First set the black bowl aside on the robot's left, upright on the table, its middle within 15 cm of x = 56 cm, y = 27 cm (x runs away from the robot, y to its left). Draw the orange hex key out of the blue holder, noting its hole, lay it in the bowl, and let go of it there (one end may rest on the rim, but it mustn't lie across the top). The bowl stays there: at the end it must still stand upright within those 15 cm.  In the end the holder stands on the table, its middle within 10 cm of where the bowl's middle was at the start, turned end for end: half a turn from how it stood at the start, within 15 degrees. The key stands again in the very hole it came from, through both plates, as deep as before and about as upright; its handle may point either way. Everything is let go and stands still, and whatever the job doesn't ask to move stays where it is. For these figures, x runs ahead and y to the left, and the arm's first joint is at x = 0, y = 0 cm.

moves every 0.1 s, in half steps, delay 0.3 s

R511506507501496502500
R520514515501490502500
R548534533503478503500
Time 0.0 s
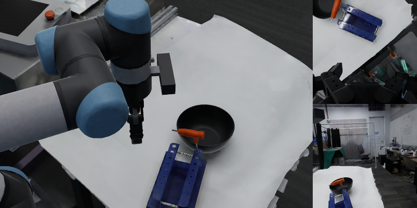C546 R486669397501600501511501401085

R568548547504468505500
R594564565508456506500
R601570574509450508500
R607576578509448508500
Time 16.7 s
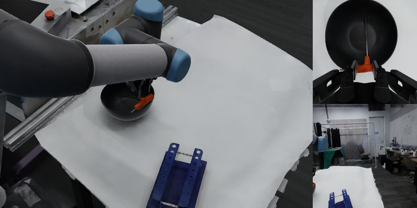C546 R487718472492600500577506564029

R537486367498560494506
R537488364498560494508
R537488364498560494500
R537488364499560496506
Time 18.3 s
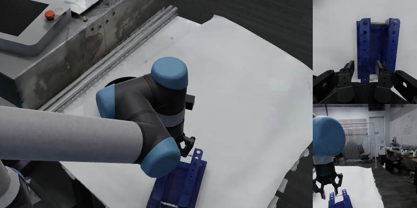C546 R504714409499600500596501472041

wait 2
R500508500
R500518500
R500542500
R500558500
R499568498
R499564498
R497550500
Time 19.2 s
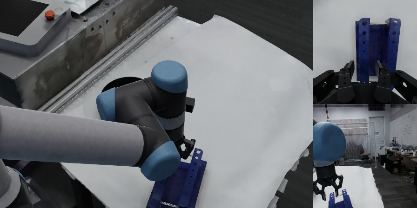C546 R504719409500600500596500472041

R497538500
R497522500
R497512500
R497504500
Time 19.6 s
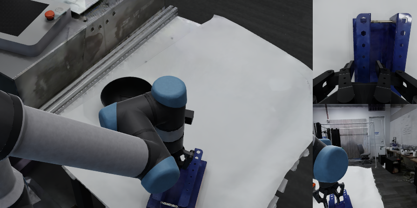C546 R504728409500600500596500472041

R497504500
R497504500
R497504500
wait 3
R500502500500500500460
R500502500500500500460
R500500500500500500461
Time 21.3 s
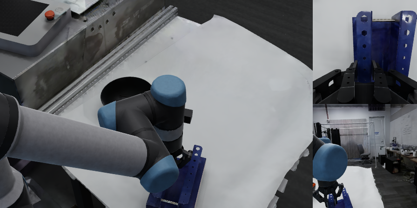C546 R504724410499600500598501479024

R546490545502404499490
R546490545502402499490
R545490548500400500490
R544490546500400500490
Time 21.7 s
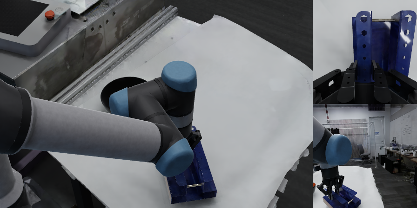C546 R511721417500600500594500533024

R545492548500400500490
R546494545502402499490
R546496545502402499490
R544498546502402499490
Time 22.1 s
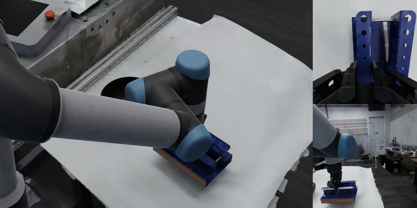C546 R519720425499600499556501583024

R545498548500400500490
R545498548500400500490
R544500546500400500490
R544502546502402499490
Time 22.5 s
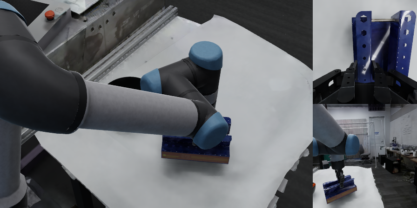C546 R527720433500600500496500600024

R544502546502402499490
R544502546500402500490
R543500545500404500490
R534506537500422500490
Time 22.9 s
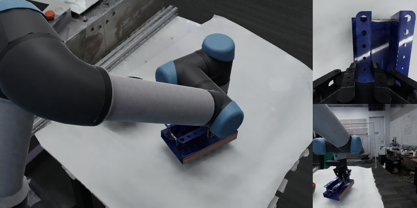C546 R535721441500600500437500578024

R527510529502440499490
R515520518500466500490
R512524511500480500490
R505528506500494500490
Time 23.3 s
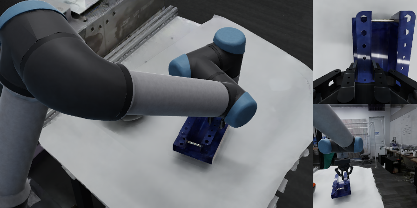C546 R541723448500600500407500537024

R504526505
R503516503
R501504502
hold
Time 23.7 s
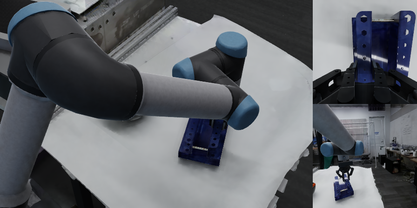C546 R542728449499600499404500529024

R501496502
R501496502
R501496502
R501496502
R501496502
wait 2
R501498502502500499519
R501498502502500499519
R501486502500500500519
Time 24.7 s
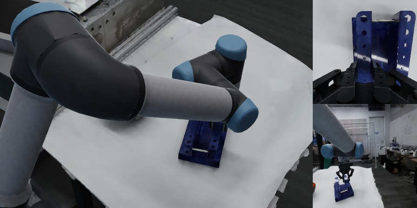C546 R542729449500600499404500528024

R500476500500500500512
R496450501500504500500
R491432502500508500500
R472438510498532501500
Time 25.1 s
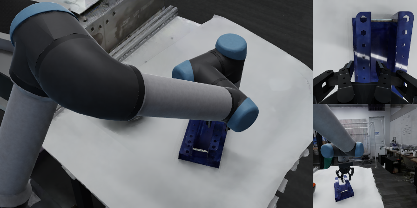C546 R543727449500600500404500528043

R454458520497554503500
R432480528495580504500
R423488533495588504500
R417494535495596504494
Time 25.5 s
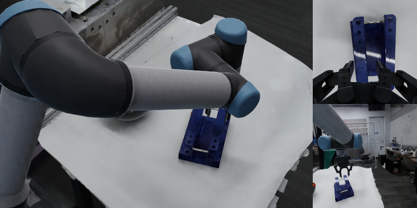C546 R538716451499600499411500545043

R416494537495596504494
R415496535495596504493
R415496535495594504500
R416496534495594504500
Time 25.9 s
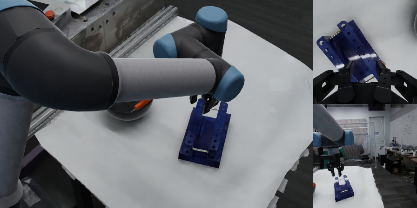C546 R524714458496600498450500587037

R416496534497596505500
R416496534497596505495
R416496534495596507495
R424496530494584505494
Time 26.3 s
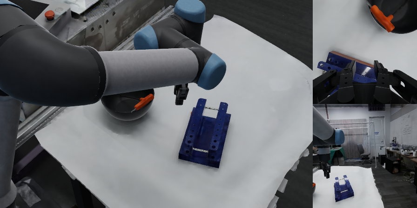C546 R509712465493600499509502600036

R432498525495574504500
R454500517497550503500
R469502510498534501500
R487504503498514501500
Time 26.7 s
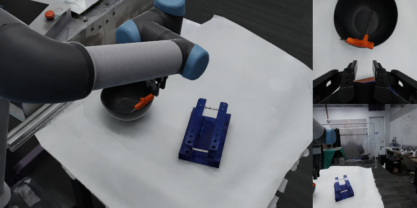C546 R496711471490600501560505580029

R493504501500506500500
R499504498
R499504498
R497504497
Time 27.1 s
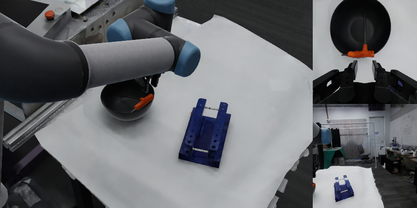C546 R492710473490600502571505570029

R497504497
R499504498
hold
hold
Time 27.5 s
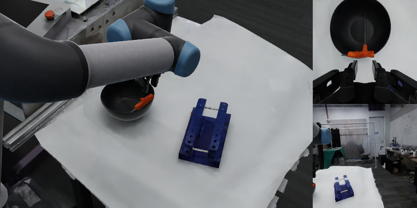C546 R492711472490600502571505570029

R494514505
R488524510503500500500
R474552519506496500500
R465572527508494501500
R465582524506496500500
R476576518
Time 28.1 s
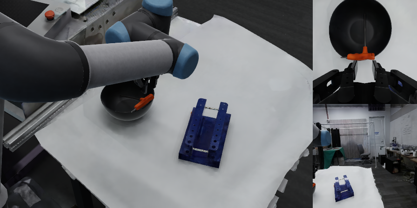C546 R490714474490599504571504571029

R486560509
R491550505
R496528501
R497516500
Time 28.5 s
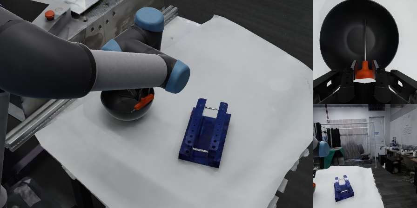C546 R485727478490599507569502572029

R499506498
R499506498
R499504498
hold
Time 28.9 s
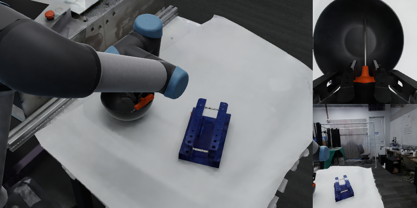C546 R485730478490599507569502572029

hold
hold
R500502500501498502471
R500502500501498502471
R500500500500500500473
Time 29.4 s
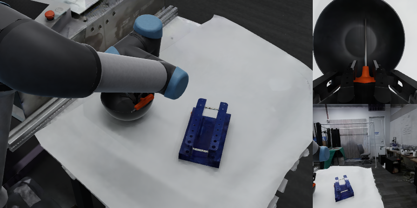C546 R485731478490599507569502572029

R502500499500500500486
R500486500500500500486
R500474500500500500486
R502438499502500499490
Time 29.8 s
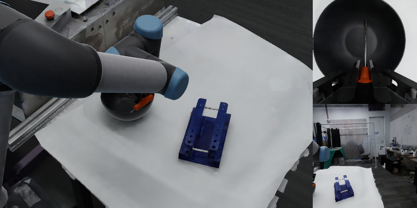C546 R484731478490599507569502572014

R503412500
R514392488504486489490
R523394478506474479490
R541414455510452463490
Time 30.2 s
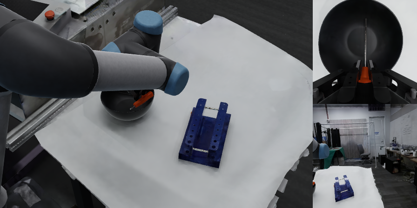C546 R484723477490599507569502573014

R552436441513438453490
R563452429515426443490
R566456426516424442490
R565458425515424440490
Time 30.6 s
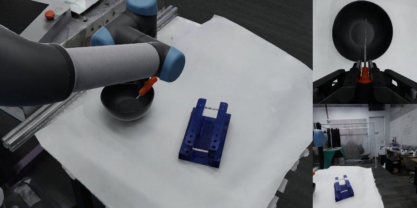C546 R490708471507599511546487588014

R565458425515424440490
R563456426515422440490
R563456426516422442490
R562458425515422440490
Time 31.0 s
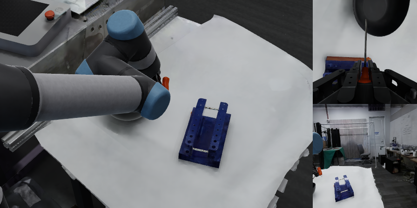C546 R502701457532590531492471595014

R562458425515424440490
R559460427515426443490
R556460432515428446490
R542480447511446457490
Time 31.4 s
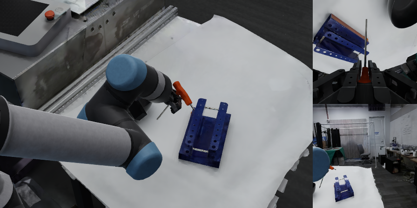C546 R513694444540571558437476574014

R530496461509462467490
R513518481503482485490
R508524491502492493490
R502518499
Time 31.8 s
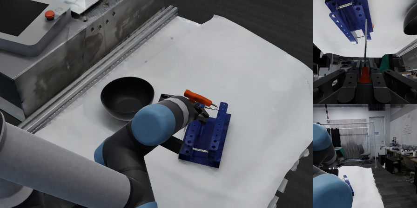C546 R521691434533555576410493543014

R502506499
hold
hold
R502502499
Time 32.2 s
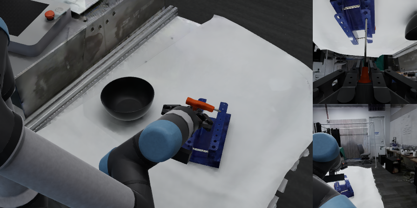C546 R522694433532554578409495540014

R503506500
R503514500499498498490
R503520500
R500528500
R498532501
R496540501
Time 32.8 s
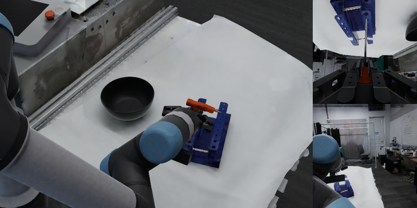C546 R522696433531554578408496539014

R497546503
R496550501
R497550503
R496550501
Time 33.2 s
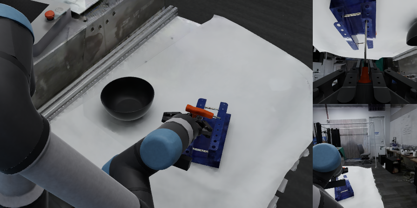C546 R522703433531554578408496539014

R496552501
R496544501
R497536503
R497520503
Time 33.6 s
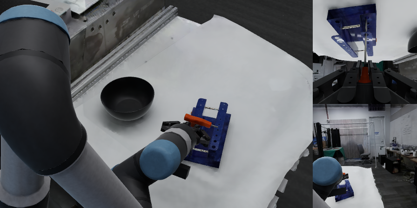C546 R522712433531554578408496539014

R498510501
hold
hold
hold
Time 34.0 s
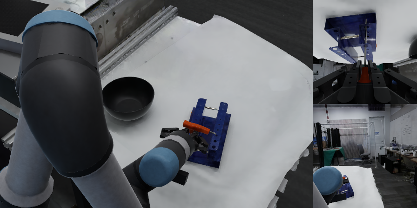C546 R521717433531554578408496539014

R500500500498500501524
R500500500498500501524
R495494491500500500524
R492488481502500499514
R486468462500500500514
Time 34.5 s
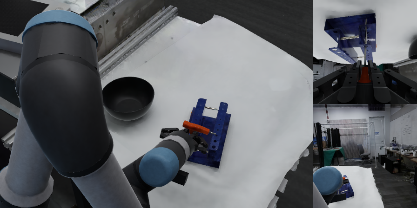C546 R521717433531555578408496539024

R482450450500500500513
R483426449500500500537
R487418459502500499526
R494432474499500498534
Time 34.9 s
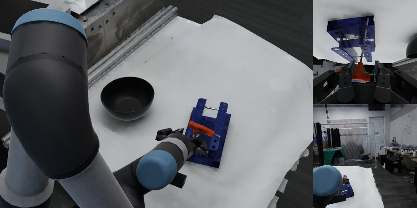C546 R519712428531555578408496539050

R496454483499502498525
R498480491500502500513
R500490494
hold
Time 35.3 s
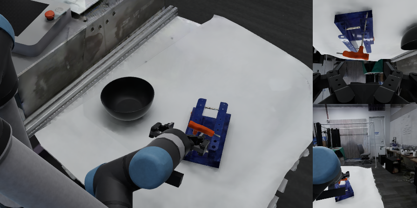C546 R517701422531555578408496539084

hold
hold
hold
hold
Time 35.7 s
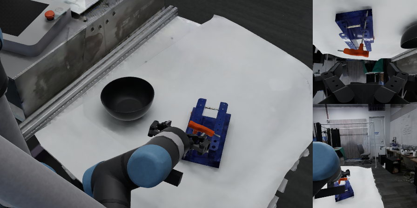C546 R517700422531554578408496540085

hold
hold
hold
hold
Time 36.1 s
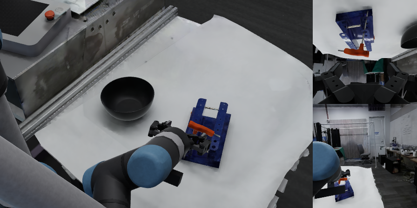C546 R517699421531554578408496540085

hold
hold
hold
hold
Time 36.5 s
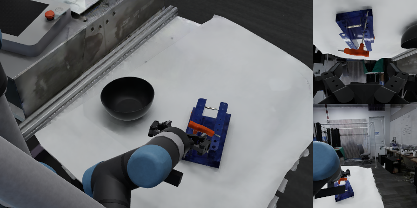C546 R517699421531554578408496540085

done
